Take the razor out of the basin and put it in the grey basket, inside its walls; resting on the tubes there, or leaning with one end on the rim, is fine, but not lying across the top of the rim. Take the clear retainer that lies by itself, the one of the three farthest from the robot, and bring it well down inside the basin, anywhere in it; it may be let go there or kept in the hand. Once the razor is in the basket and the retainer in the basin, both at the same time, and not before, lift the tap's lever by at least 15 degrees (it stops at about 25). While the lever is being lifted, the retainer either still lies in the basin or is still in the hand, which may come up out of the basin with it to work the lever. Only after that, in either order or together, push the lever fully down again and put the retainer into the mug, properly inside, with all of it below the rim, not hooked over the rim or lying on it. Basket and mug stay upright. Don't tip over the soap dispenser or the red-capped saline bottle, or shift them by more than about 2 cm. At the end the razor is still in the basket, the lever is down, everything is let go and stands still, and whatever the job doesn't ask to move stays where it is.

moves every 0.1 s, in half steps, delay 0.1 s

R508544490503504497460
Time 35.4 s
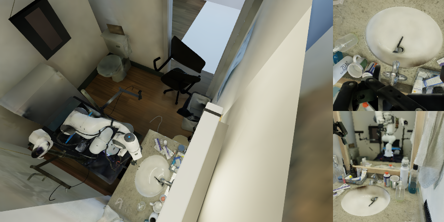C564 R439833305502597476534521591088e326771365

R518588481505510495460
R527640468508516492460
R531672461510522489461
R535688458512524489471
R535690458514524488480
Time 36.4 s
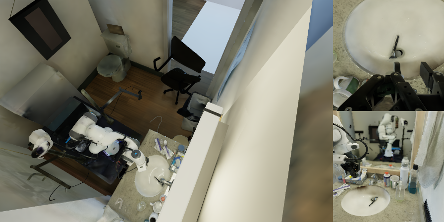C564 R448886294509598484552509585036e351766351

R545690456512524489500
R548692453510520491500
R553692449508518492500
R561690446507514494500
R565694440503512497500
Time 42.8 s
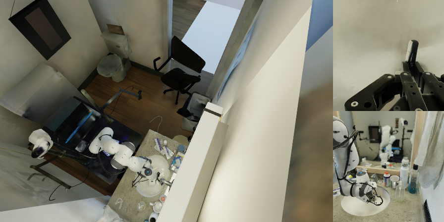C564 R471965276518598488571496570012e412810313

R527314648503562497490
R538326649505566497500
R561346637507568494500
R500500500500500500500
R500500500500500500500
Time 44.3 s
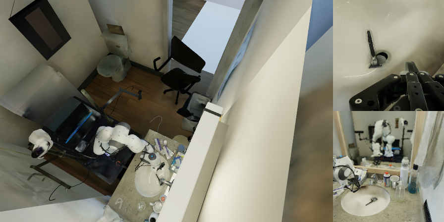C564 R482937297518596481589492544000e408790342

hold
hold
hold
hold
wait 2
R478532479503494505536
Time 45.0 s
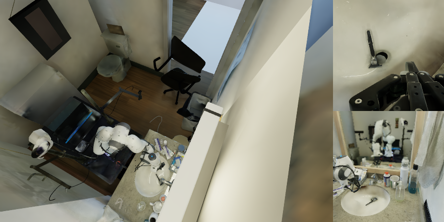C564 R482937297519596481589491544000e408790341

R458566457507488511536
R441610430508486515533
R434642411508484516524
R453660411507486513515
R473668418504488507506
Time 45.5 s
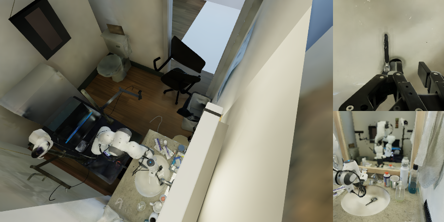C564 R473949288513598487587495549033e410795330

R495648439503492503500
R507626455500494502500
R515584478
R518548489
R516524496
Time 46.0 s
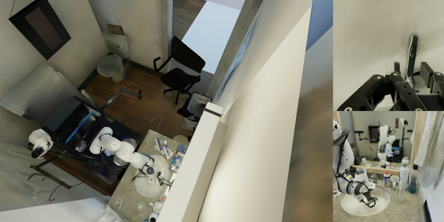C564 R469970278511599489586496551037e416812316

R510512500
R504510499
R500510500
R498512499
R498510499
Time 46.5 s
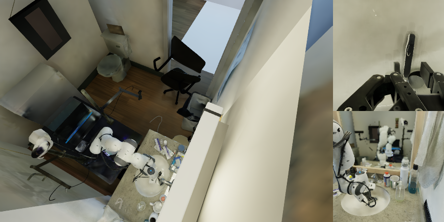C564 R471972278511599489585496553037e417814315

R497506497
R497502497
hold
hold
hold
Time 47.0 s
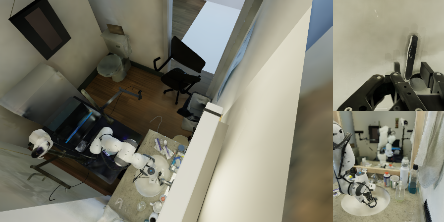C564 R471973277511599489585497553037e417815315

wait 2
R502504501
R505510503
R507512502498498499500
R507518504
R507522504
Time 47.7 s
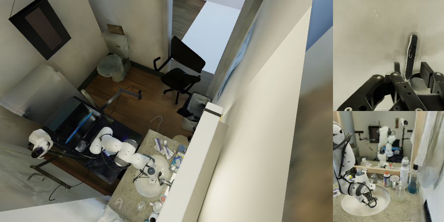C564 R471973277511599489585497553037e418816315

R507524504
R506520500
R506518499
R506518499
R504518499
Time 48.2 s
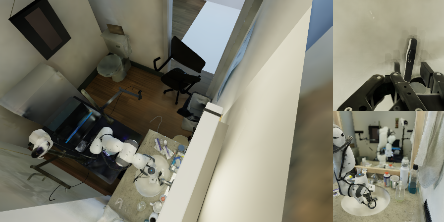C564 R472976278511599489584496553037e419818315

R504518499
R504516499
R504516499
R504514499
R502514500
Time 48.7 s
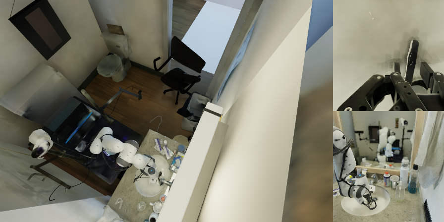C564 R472979278511599488584497553037e420820315

R502514500
R502516500
R502516500
R502518500
R502520501
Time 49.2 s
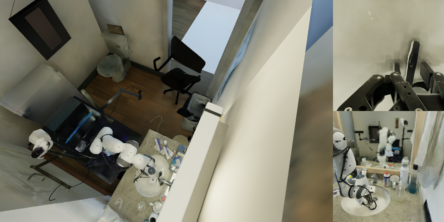C564 R472980278512599488584496554037e420822315

R500524502
R500500500
hold
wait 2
R500500502500500500464
R502498501500500500464
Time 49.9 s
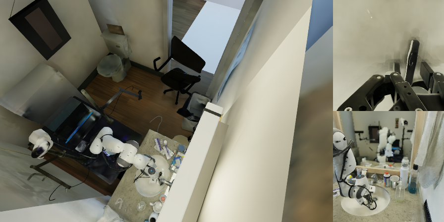C564 R472980277512599488584496553035e420822315

R500498502500500500467
R501500504500500500477
R500500502500500500486
R500500502500500500488
R486456512500502500488
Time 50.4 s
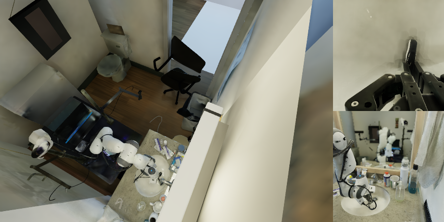C564 R473980278512599488584496554012e420820316

R472412519500502500488
R480362542500512498490
R489324565501520498490
R512308588501532496490
R527310609503540495490
R540320618505546497490
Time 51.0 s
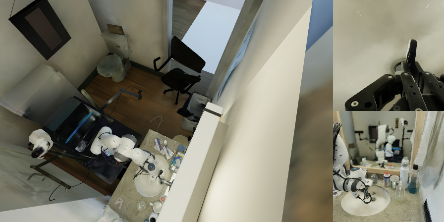C564 R477959283515598484589494545012e416806326

R547334620505548497490
R561354612507550494490
R576372605507550494490
R596398595507552494490
R617416588505552495490
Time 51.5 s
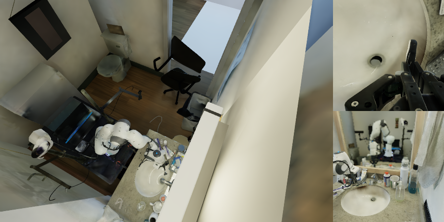C564 R492930304516597480597487518012e409790350

R633434578503550495490
R642450572503548495490
R627486553501538498490
R610518534500532500490
R580552513499522502490
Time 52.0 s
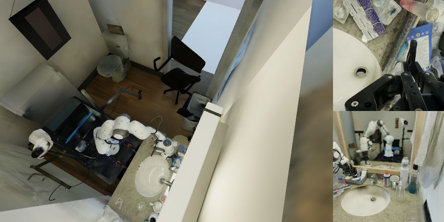C564 R516917320517596478598481491012e410793362

R558572500499516504490
R539582492501510504490
R528582489503506505490
R520558491505504505490
R515534494505504503490
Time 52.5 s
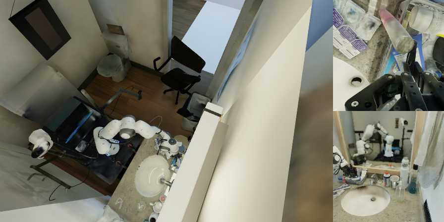C564 R524928321514596474597481484012e418804366

R512516499506502500490
R509506504506502500490
R505504505506502500490
R503504505507502502490
R501506504507502502490
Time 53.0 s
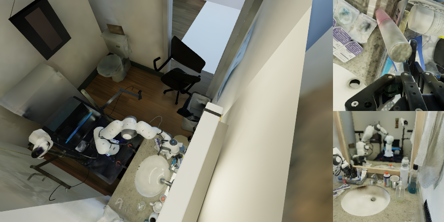C564 R526930320514596474597481483012e420808365

R500504502
hold
hold
hold
hold
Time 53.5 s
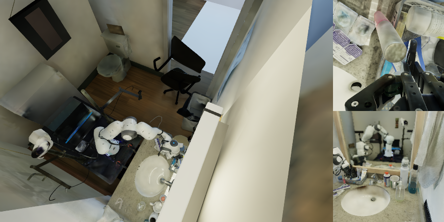C564 R526931320513596477597482481012e421808364

hold
hold
hold
hold
R498498499500500500521
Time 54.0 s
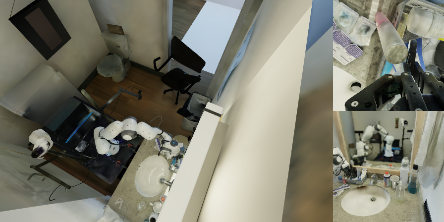C564 R526931320513596477597483482012e421808364

R498496499500500500521
R498496499500500500520
R498496499500500500511
R498496499
R498496499
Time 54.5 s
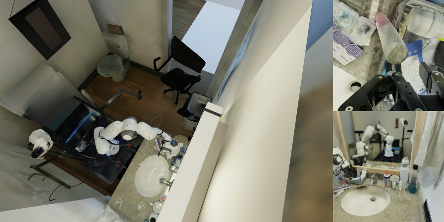C564 R526931320513596477597483482033e421808364

R498496499
R498496499
R498496499
R498496500
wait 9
R493452498
R488404493
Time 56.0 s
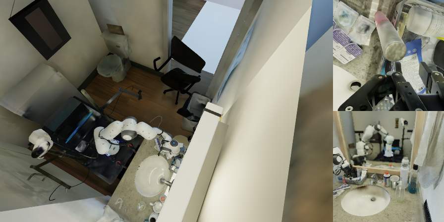C564 R526930320513596477597483482033e420806364

R444382473496504501500
R398378456495508505500
R346416438494512508500
R314454431494514510500
R299482429492516510500
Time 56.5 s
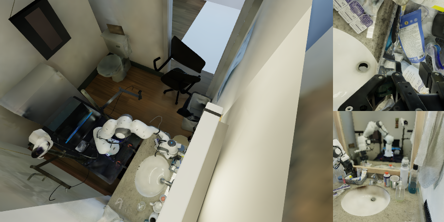C564 R515912312510596474597484479033e411794364

R301492428492516508500
R308494433491514504500
R315490435492514502500
R319488436492514500500
R323488437493514498500
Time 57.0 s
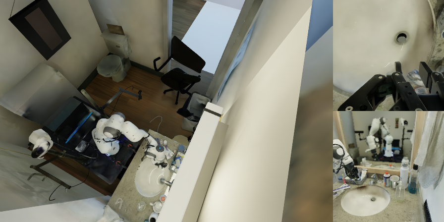C564 R478911296497595468595493471033e397781361

R328488440495514497500
R333490441495514497500
R340494437497514497500
R349500433497514495500
R366512418497514495500
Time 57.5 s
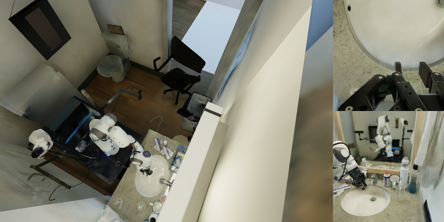C564 R442909279486591462593498462033e382772354

R380520400495514495500
R400528375491514498500
R414530348487514499500
R426536327486510501500e613554449
R429544308483510506500e629572432
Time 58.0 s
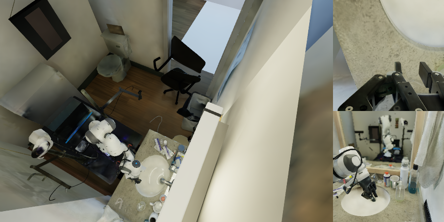C564 R417914262480591464588500452033e381772345

R433550298482510509500
R437556297482508511500
R453560320484506510500
R468562341487502507500
R487562373489500505500
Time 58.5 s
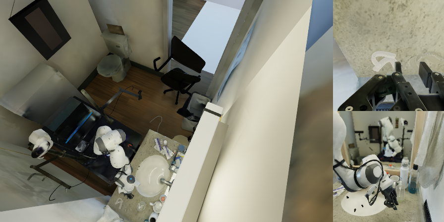C564 R400922231472588461583501444033e396782330

R500562395490498502500
R507562412492496502500
R511562421494494500500
R515548438496494499500
R517532452495494497500
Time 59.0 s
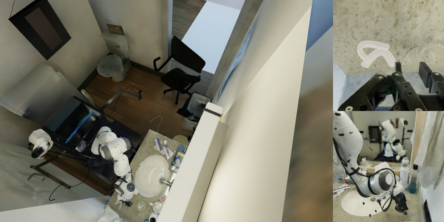C564 R396932217469586460581503442033e404793319

R520520466495494497500
R522512474495494495500
R521510478497494495500
R520508481497494495500
R514508482497496497500
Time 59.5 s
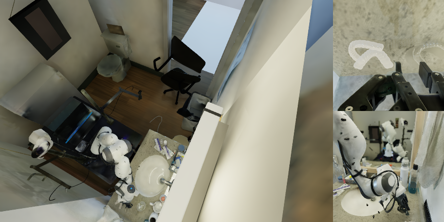C564 R397934214469586459582502443033e405797316

R507506488
R502506493
R501504498
hold
hold
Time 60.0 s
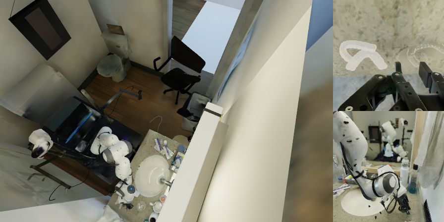C564 R398935212471586457583501444033e406798314

hold
R499496502
R499496502
R499496502
R499496502
R499496502
R499496502
R499496502
R499496502
R499496502
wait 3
R497500503
R497500505
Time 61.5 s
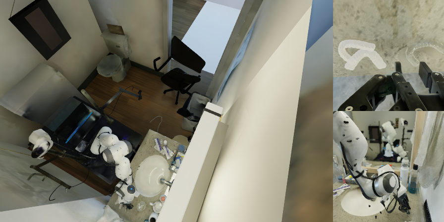C564 R399935212471586457583500444033e406798314

R497502505
R498506500
R501510496
R502514493
R504518491500502500500
R505524488
R509528485
R508526483
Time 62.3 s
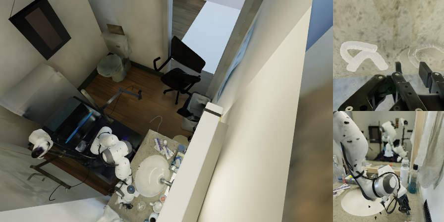C564 R398936212471586458582500443033e405798314

R510528481
R508532482
R508530483
R508528483
R510528483
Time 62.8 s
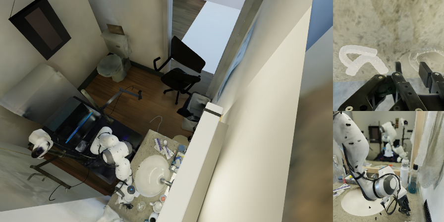C564 R398938212471586459582501443033e406800313

R510528483
R510528483
R510528483
R510528481
R510530481
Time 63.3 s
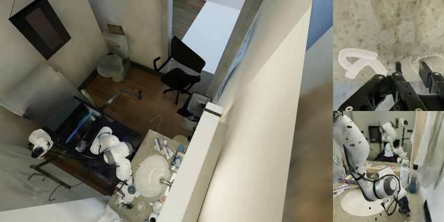C564 R398940212470586459582502443033e407801312

R510530483
R510530483
R510530483
R510530483
R512530483
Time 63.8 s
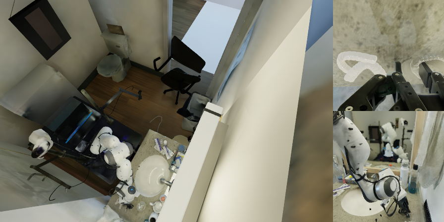C564 R398941212470586459582502443033e407802311

R512532483
R512532483
R511528485
R511528485
R509528485
R509528485
R509528485
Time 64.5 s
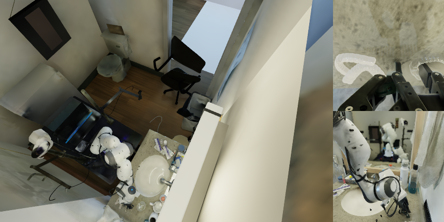C564 R398942212470586459583502444033e408803311

R500500500500500500500
R500500500
hold
hold
R502500500500500500467
R503498497500500500467
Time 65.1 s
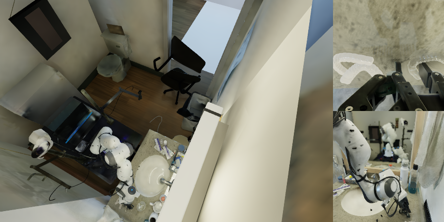C564 R398942211471586458583501444031e408804311

R504498499500500500471
R502500500500500500480
R502500500500500500490
R502500500500500500492
R500462510500498502492
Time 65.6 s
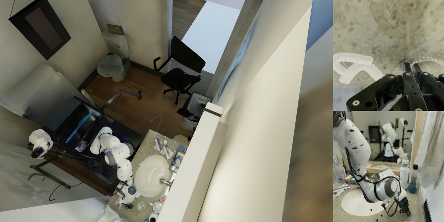C564 R399942211471586458583501444008e407803312

R501426520502498501492
R513408559507484504492
R523402601512470507492
R536422644519458510492
R542444669523452511492
R554466674526448512492
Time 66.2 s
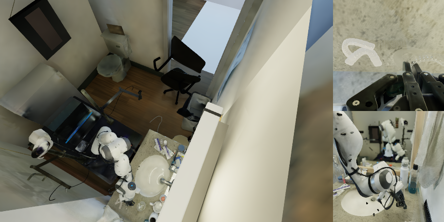C564 R404929219475586456590504456008e403792320

R562476666526444514492
R576484648526442514492
R588490628524442515492
R602498609524442515492
R610506594522442515492
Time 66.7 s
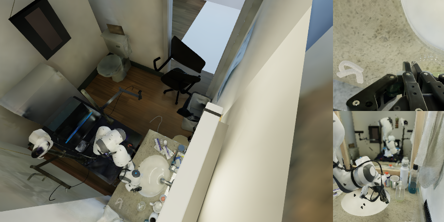C564 R421927246484591461599514491008e396782331

R616520582522442515492
R618530567520442515492
R607560556521440517492
R594588546521438517492
R568626534521438517492
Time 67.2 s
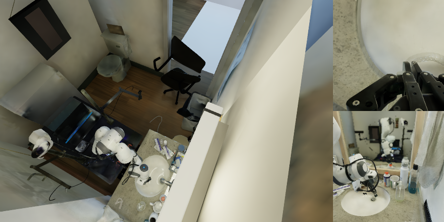C564 R444931263492595469593518531008e397783330

R547654523521440517492
R534666514518444516492
R529670509517448512492
R526646506515458509492
R524620504512464507492
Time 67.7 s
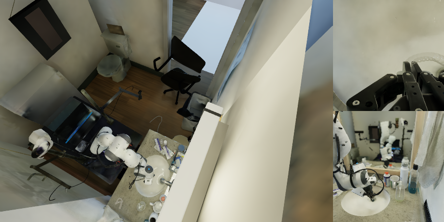C564 R451954270492597479574520564008e407796321

R518580499507476504492
R514548497502486501492
R509528496500492500492
R505518497498494500492
R502516500
